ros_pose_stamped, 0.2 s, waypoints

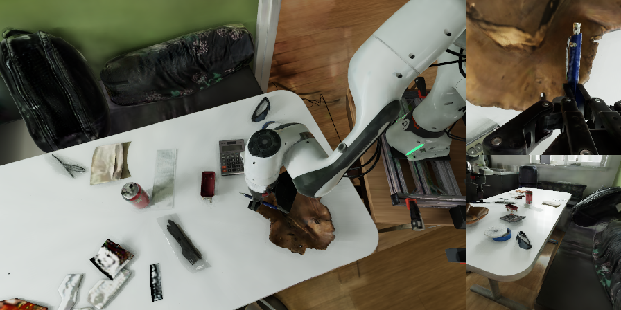R 554 281 95, -7 6 -100, 39 92 3, 11. Camera 630 518 878, 3 -45 -89, -100 -6 0
pose: {position: {x: 0.5543, y: 0.2809, z: 0.0946}, orientation: {x: -0.199, y: -0.979, z: -0.022, w: 0.042}}
gripper: {position: 0.0108}

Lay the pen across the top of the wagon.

pose: {position: {x: 0.5890, y: 0.2692, z: 0.1004}, orientation: {x: -0.156, y: -0.987, z: -0.018, w: 0.039}}
gripper: {position: 0.0000}
